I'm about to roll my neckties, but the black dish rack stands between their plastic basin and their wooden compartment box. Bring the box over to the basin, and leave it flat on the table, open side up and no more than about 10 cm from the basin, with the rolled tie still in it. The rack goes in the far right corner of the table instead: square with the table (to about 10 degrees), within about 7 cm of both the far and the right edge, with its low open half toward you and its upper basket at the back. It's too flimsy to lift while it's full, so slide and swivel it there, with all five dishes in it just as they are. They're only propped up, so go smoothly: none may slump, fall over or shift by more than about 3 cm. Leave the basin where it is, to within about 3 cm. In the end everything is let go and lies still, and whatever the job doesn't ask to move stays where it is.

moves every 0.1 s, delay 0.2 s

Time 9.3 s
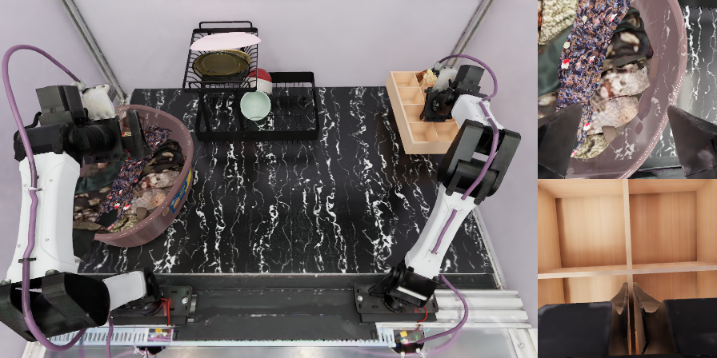C560 R621692423498572569600503500004 L414649360509574567599485504088

R494498491500498500496
R487498481500496500496
R475498463500492500496
R467486452502488499496
R462467449507485497496
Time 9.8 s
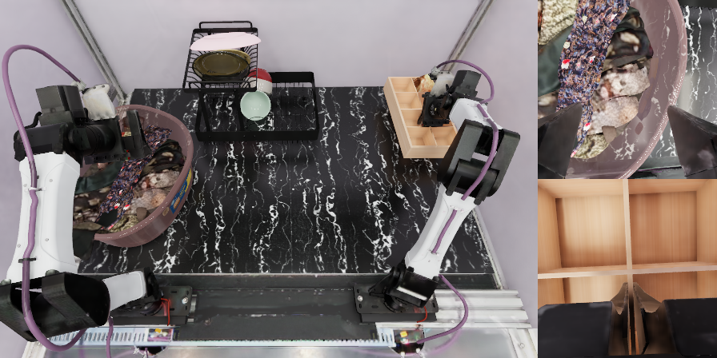C560 R616702414494577563600506501004 L414649360509574567599485504088

R461458452510483497496
R457464450510482497496
R453473449509481498496
R447482446507481499496
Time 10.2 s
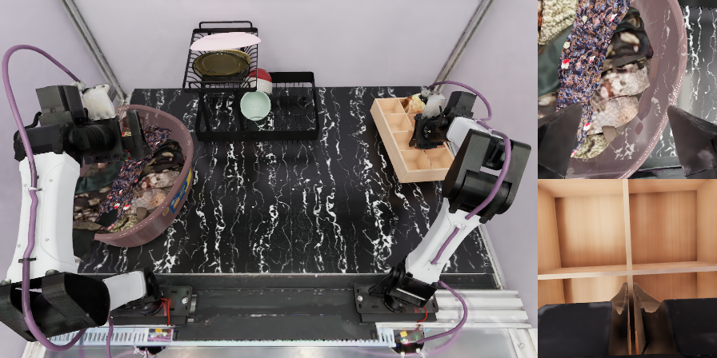C560 R607697397488576564599506512004 L414649360509574567599485504088

R443486446506480499496
R440487449505481499496
R438487451505481499496
R437489455505482500496
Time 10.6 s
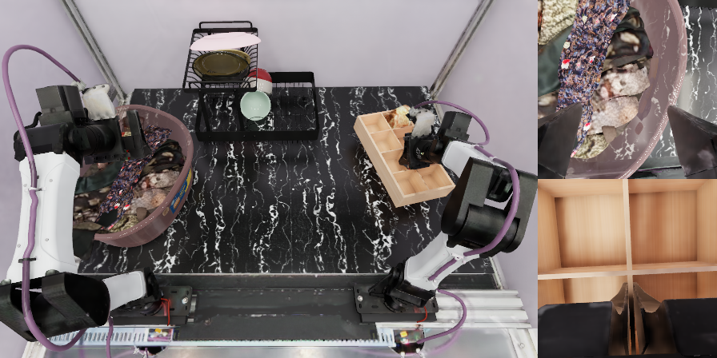C560 R592695378478575563596506527004 L414649360509574567599485504088

R436493455503483501496
R433497456502483501496
R431500457500484501496
R430502460498484501496
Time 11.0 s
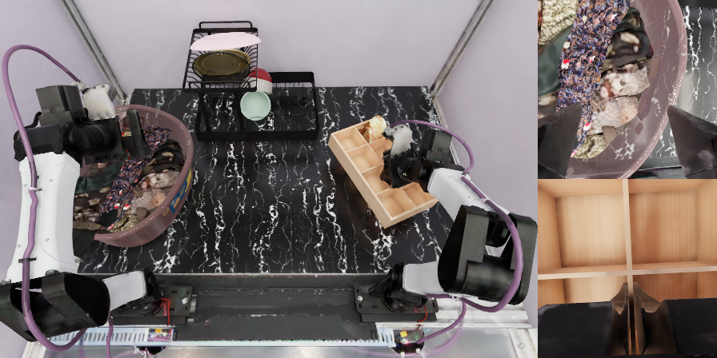C560 R573692365468572562590502544004 L414649360509574567599485504088

R432504463497486500496
R434506468497487499496
R435508471497488498496
R435508477499487498496
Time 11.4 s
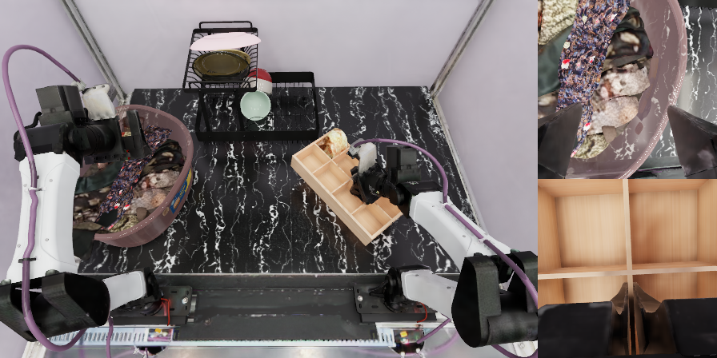C560 R548692353453571553577503564004 L414649360509574567599485504088

R434506485501487499496
R434508491502486499496
R433509495502485499496
R432503501504484501496
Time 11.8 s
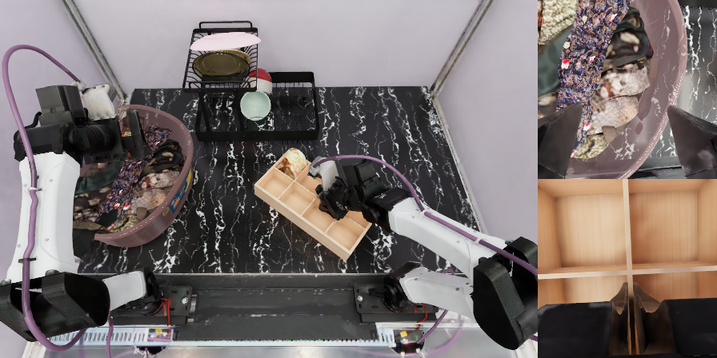C560 R524698341444575536559505581004 L414649360509574567599485504088

R428495507506483503496
R431491511508484505496
R435492510507485506496
R447497509506488505496
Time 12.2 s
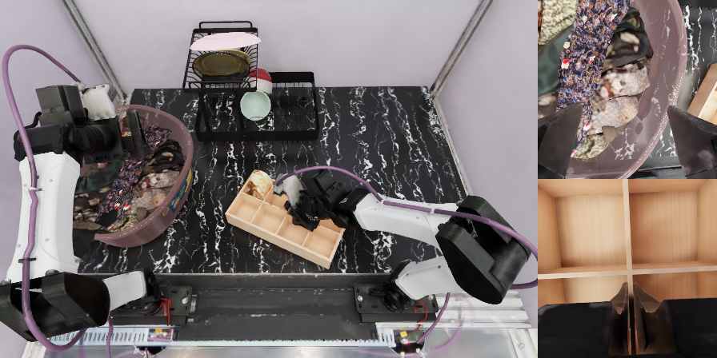C560 R505702338439576524542505591004 L414649360509574567599485504088

R457500507505489504496
R467504507505492503496
R473505508505494504496
R479505509505496504496
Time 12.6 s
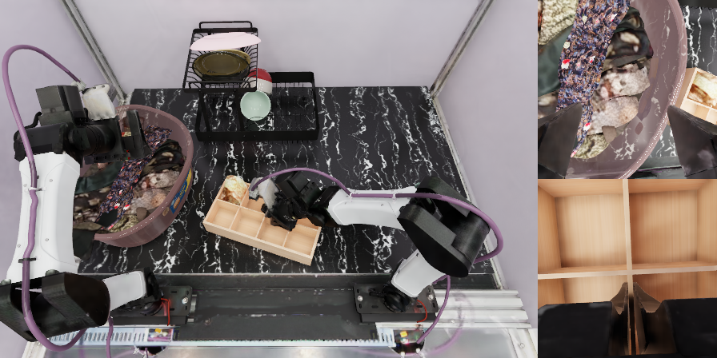C560 R496706338437575519534505594004 L414649360509574567599485504088

R484507507504497503496
R489507505502498501496
R492508502
R495508500
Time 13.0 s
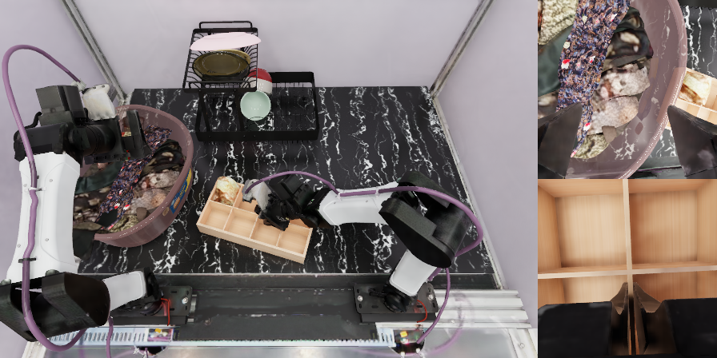C560 R491708340433572521532502595004 L414649360509574567599485504088

R497507498
R497503498499499499528
R496498498499499500528
R497489498499499499525
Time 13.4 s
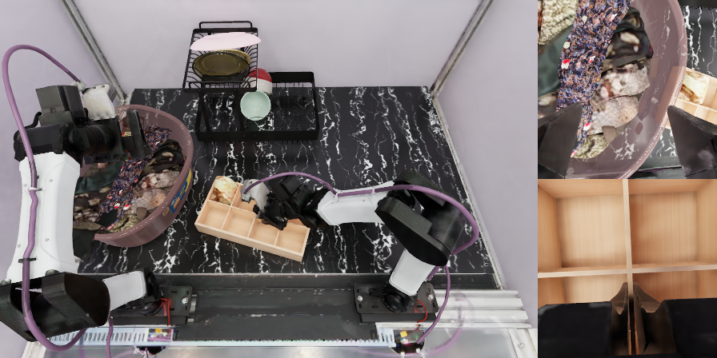C560 R490707341432570521531501595017 L414649360509574567599485504088

R500483497498500497500
R502469498498500497500
R505459497497500496500
R512457508497499496505
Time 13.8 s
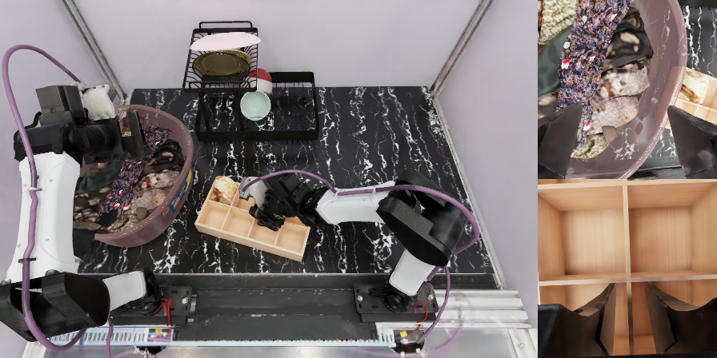C560 R488701342430568522531500595031 L414649360509574567599485504088

R517460519497497496500
R527473538496495496511
R535486551495493495508
R536495559495491496514
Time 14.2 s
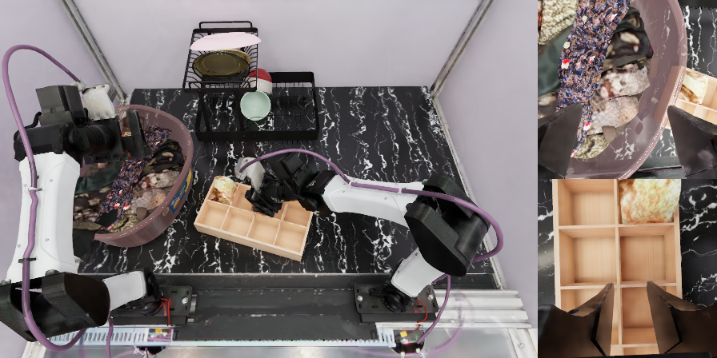C560 R488684353426562524530499595040 L414649360509574567599485504088

R533505561494488496509
R531511556493486496515
R529509553492485497509
R527507552493484499509
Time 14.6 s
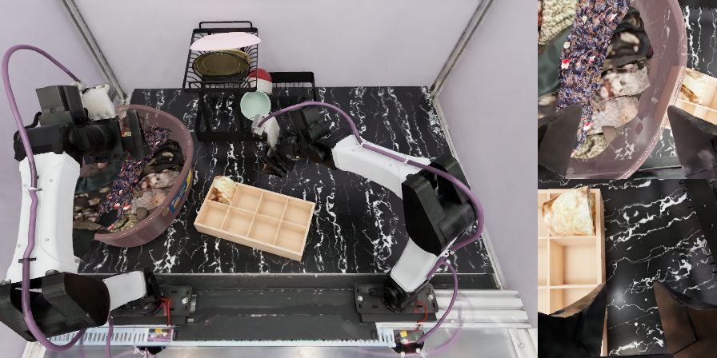C560 R496679377424560524528497596053 L414649360509574567599485504088

R526507551492485500500
R524513541490486500500
R522519531488487500500
R517523512487488499500
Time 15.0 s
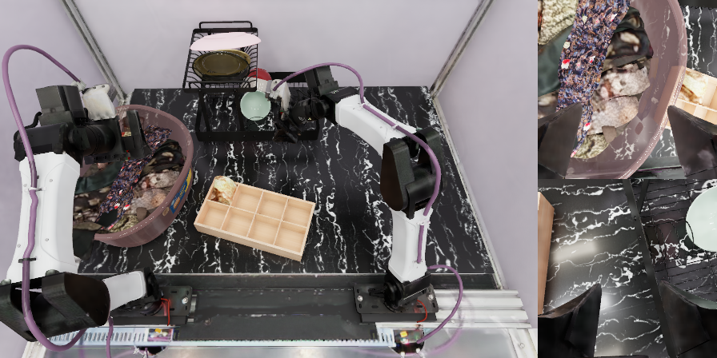C560 R502675404420556520519492598061 L414649360509574567599485504088

R512523499486490499500
R508521485486492498500
R505517479487495498500
R504516477487496498500
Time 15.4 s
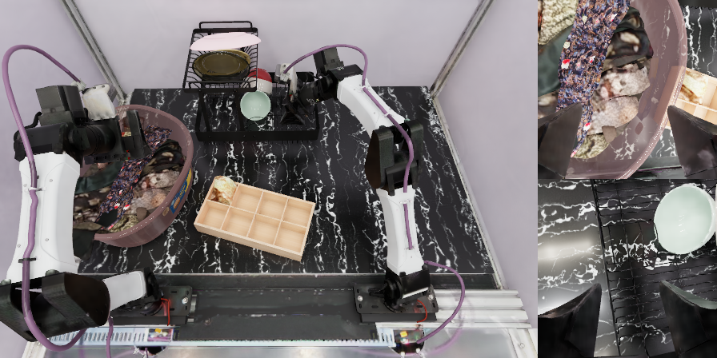C560 R505677414418555513511493599061 L414649360509574567599485504088

R504515479488497498500
R504514480488498498500
R504514482489498498500
R503513484490498498500
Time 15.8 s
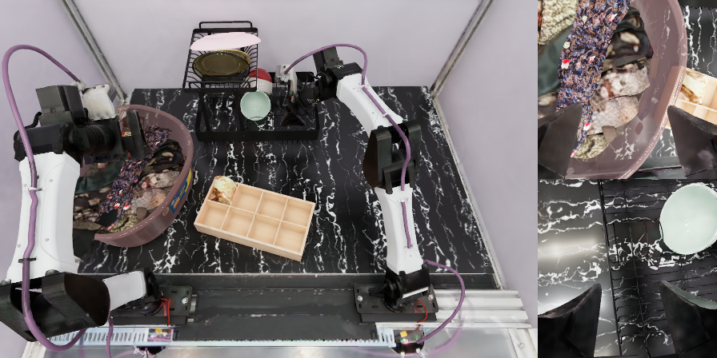C560 R505678412418556510509496599061 L414649360509574567599485504088

R503512487491499498500
R503510490493500498500
R503506493495500499500
R502501496
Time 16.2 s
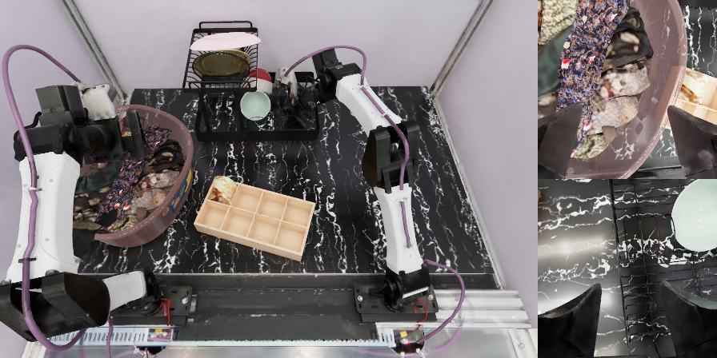C560 R506680409418557506508502600061 L414649360509574567599485504088

R501500498
hold
hold
hold
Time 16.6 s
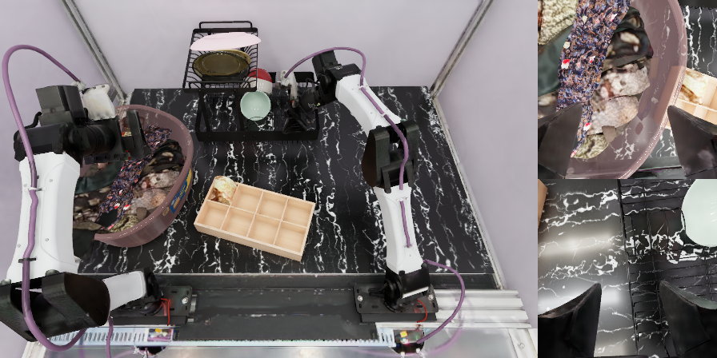C560 R506681408419558504508504600061 L414649360509574567599485504088

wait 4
R498506501501499500500
R496515501501497500500
R493527500501495500500
R491538499500493500500
R490544498499494500489
R491544497498495499489
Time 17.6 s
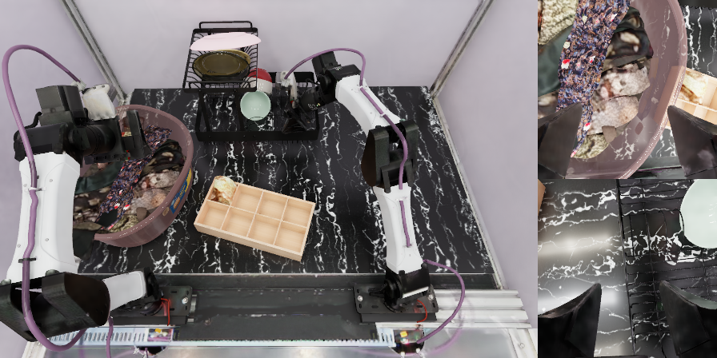C560 R506684409418557503506503600061 L414649360509574567599485504088

R492536496499496500484
R492526497501497500492
R492517496501498500460
R492512496501498500460
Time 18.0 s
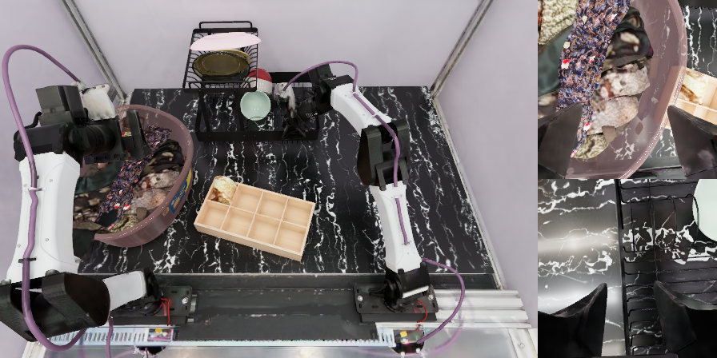C560 R506694409418558500503504600044 L414649360509574567599485504088

R493506496501498500465
R494505499502498500491
R495505501
R494505501
